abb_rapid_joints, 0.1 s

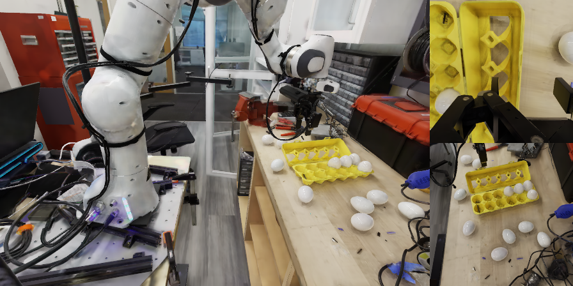R joints 19 28 8 -102 -5 133 17, 600 295 132, 4 2 -100, -21 98 2, 64. Camera 226 -481 478, 2 88 -47, 100 -1 2
MoveAbsJ [19.2,27.7,7.5,-102.1,-4.8,133.5,16.9], vmax, fine, tool0;
g_MoveTo 64.4;

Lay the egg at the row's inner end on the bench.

MoveAbsJ [17.0,27.3,6.3,-104.7,-6.4,141.8,12.5], vmax, fine, tool0;
g_MoveTo 64.0;
